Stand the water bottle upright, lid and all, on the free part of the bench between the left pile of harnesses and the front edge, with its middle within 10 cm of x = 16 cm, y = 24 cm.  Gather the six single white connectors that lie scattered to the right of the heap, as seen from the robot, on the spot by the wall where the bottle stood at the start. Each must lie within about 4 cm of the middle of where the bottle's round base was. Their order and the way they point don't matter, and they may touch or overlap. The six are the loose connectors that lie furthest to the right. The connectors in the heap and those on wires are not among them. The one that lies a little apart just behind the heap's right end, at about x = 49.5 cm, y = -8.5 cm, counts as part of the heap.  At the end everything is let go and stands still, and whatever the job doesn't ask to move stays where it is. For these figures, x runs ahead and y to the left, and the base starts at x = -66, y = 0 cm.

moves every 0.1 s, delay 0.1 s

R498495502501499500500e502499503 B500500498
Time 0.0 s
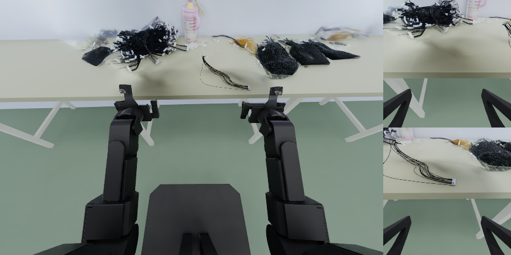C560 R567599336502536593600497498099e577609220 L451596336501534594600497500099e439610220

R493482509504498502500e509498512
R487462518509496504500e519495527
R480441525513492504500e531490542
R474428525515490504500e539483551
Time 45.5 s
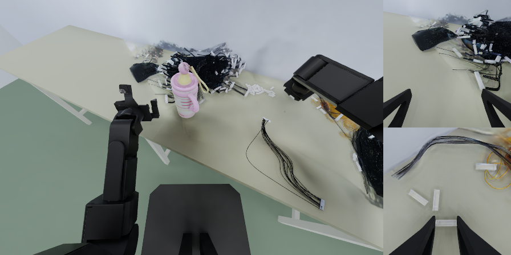C559 R623608357543586527550503413029e622546281 L451595340502534594600497499099e438609223

R499510495498499500495
R500510495498499499495
R500509496498499499508
R500510495
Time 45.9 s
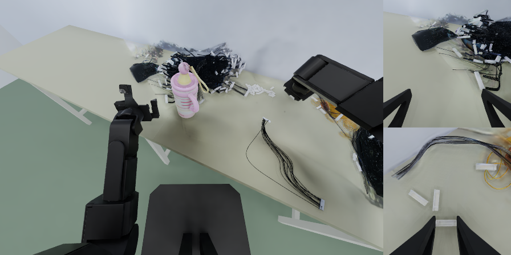C559 R623608357543586527550503413029e622546281 L451595340502534594600497499099e438609223

R500510495
R500510495
R500510495
R500510495
R500510495
R499510495
R500497495
R500485495
R494473504500497499500
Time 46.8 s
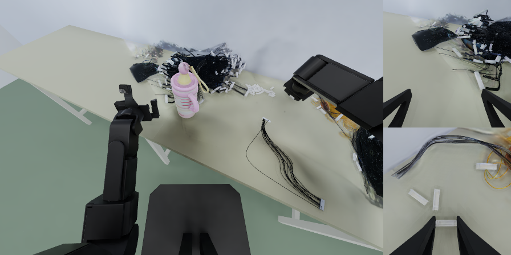C559 R622608357542587526551501414029e622545282 L451595340502534594600497499099e438609223

R492463513502495497500
R488472521504493496500
R482488524504491495500
R475500524502490495500
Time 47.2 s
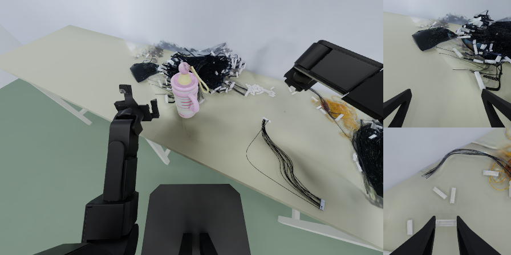C559 R617598362542585531556503417029e621539286 L451595340502534594600497499099e438609223

R480502516501493497500
R485496518503494497500
R486495522503493496500
R478497526503492496500
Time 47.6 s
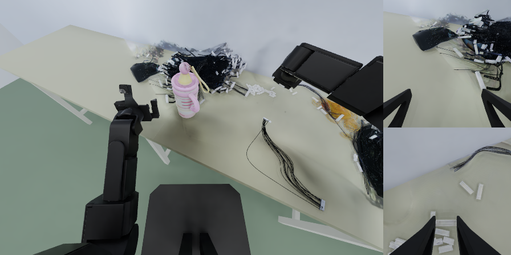C559 R608600369541583538566502424029e616540290 L451595340502534594600497499099e438609223

R482497518502494497500
R485498517502494496500
R486497523503493495500
R477497527503492496500
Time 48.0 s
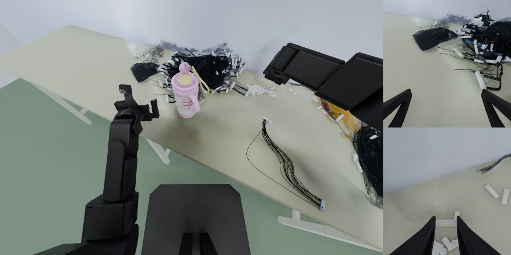C559 R600600377539580545573502432029e610540295 L451595340502534594600497499099e438609223

R483497518502494497500
R487497517502495496500
R488496521503494495500
R483496522503493496500
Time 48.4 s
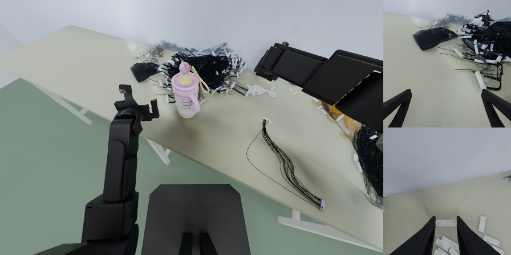C559 R591600385537578551579502439029e603540300 L451595340502534594600497499099e438609223

R487496515502495497500
R496502510502498497500
R500506509502498497500
R497510507
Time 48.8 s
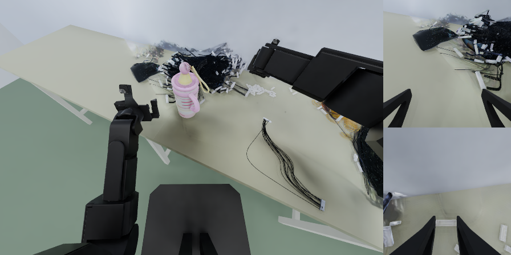C559 R586600391535575556584502445029e598540303 L451595340502534594600497499099e438609223

R498507504
R501510500
R504511498
R504513497
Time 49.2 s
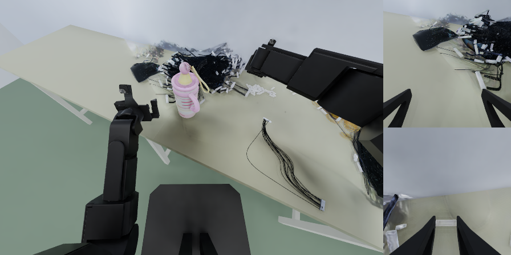C559 R584602393535574557584502446029e595541304 L451595340502534594600497499099e438609223

R502512498
R501510499
R501509499
R502507499
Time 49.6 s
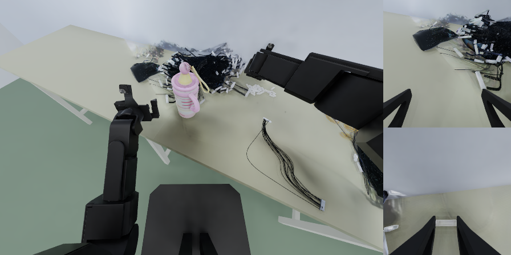C559 R585605393535574557584501446029e595542304 L451595340502534594600497499099e438609223

R502504499
R501502499
R501502499
R501502499
R501502499
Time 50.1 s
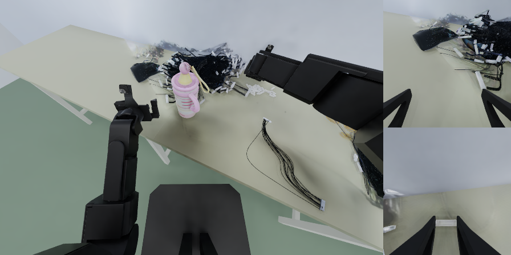C559 R585606393536574557584501446029e594543304 L451595340502534594600497499099e438609223

R501502499
hold
hold
R500500500500499499514
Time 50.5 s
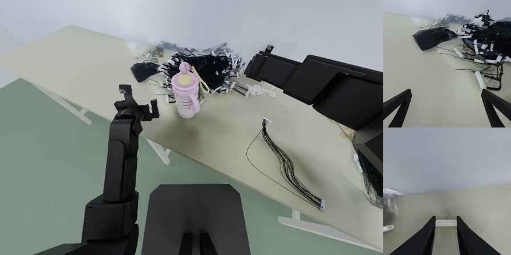C559 R585607393536574557584500446029e594543304 L451595340502534594600497499099e438609223

R500500500500499500510
hold
hold
R502501499
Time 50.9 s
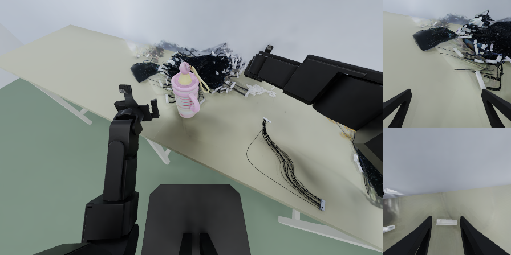C559 R585606393536574557584500446039e595543304 L451595340502534594600497499099e438609223

R502501499
R503489499
R503477499
R517472495502496499488
R531469492503492499488
R533479490502494498494
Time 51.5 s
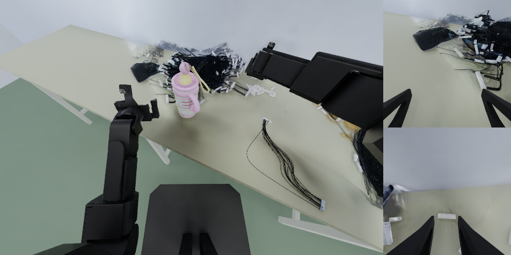C559 R586602391532575558587501451030e600540302 L451595340501534594600497499099e438609223

R532486489501494498500
R524489489501489500500
R531488486502489499500
R543489483501492498500
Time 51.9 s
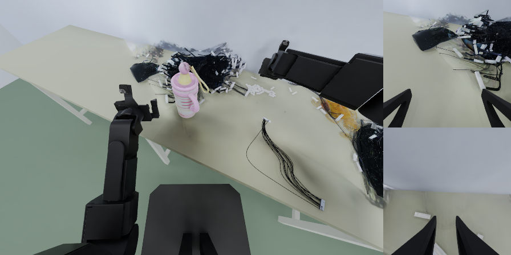C559 R596599386524575562593502463027e613536294 L451595340501534594600497500099e438609223

R540492482500491499500
R535492483501491499500
R537493482501491499500
R538493482500491499500
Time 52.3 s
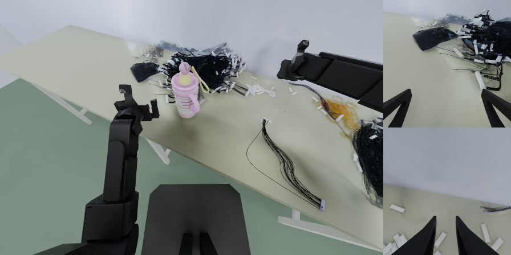C559 R609596380514574566597502477027e625531282 L451595340502534594600497499099e438609223

R539495481500493498500
R527497488500497498500
R521506491500498498500
R515512493500496499500
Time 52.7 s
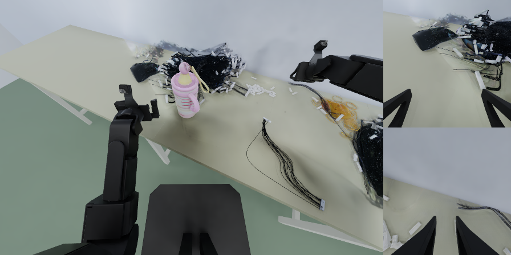C559 R620594375508573568599502487027e632528274 L451595340502534594600497499099e438609223

R520515490498498499500
R523509492
R518507496
R510509498
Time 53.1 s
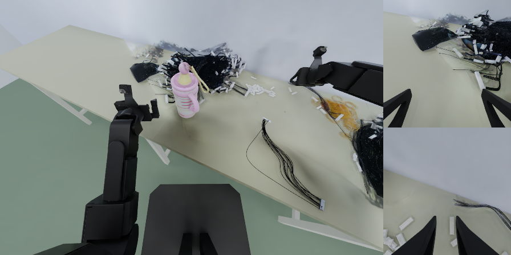C559 R622598373505574568600502491027e633529272 L451595340502534594600497499099e438609223

R507511497
R505510498
R503509499
R501510500
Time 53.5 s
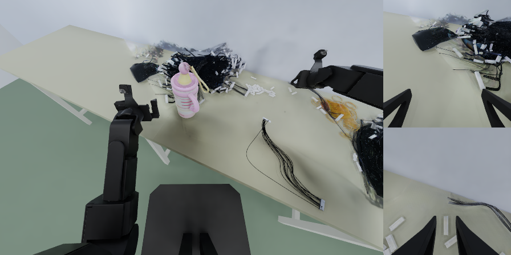C559 R625601372506574568600501490027e633530272 L451595340502534594600497499099e438609223

R499510500
R498507501
R498504501
R499502501
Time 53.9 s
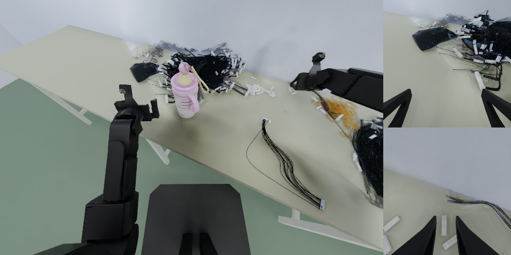C559 R625603372506574567600501490027e632531272 L451595340502534594600497499099e438609223

R498502501
R498502501
R498502501
hold
hold
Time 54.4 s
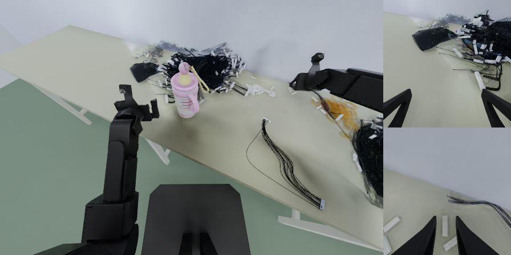C559 R625603372506574567600501490027e632531273 L451595340502534594600497499099e438609223

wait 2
R497502498500499500495
R495503497500499500495
R495503496500499500495
R495504498
